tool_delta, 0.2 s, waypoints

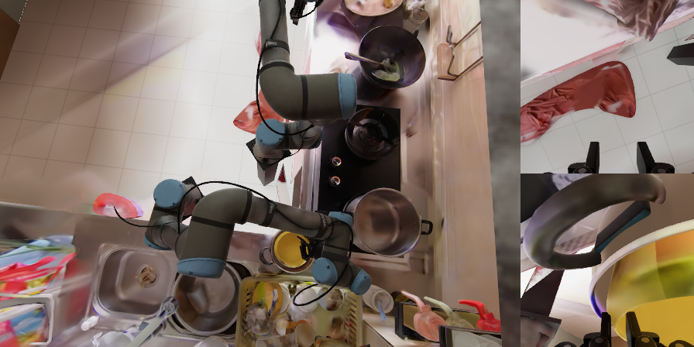R 171 1110 -23, -46 77 43, -58 10 -81, 15. L 151 907 836, 0 100 0, -46 0 -89, 35. Camera 1849, 0 98 21, 100 0 0

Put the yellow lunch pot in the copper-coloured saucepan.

R500500500500500500511 L500500500500500500501
